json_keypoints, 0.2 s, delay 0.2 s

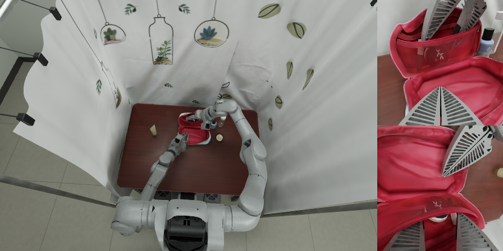R 628 -12 87, 22 45 -87, -11 89 43, 64. L 546 27 19, 78 -35 -52, -42 -91 -1, 0. Camera -27 6 1365, 43 1 -90, 5 -100 2
{"right": {"points": [602.4, -66.1, 190.7, 633.1, -49.9, 68.3, 623.4, 25.5, 104.9]}, "left": {"points": [452.6, 69.1, 81.5, 542.0, 17.9, 19.2, 550.3, 36.1, 19.4]}}

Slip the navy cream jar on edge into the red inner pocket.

{"right": {"points": [587.6, -87.6, 256.0, 619.7, -70.4, 134.1, 614.4, 5.0, 172.9]}, "left": {"points": [451.1, 68.8, 79.5, 539.9, 17.6, 16.3, 548.2, 35.8, 16.5]}}
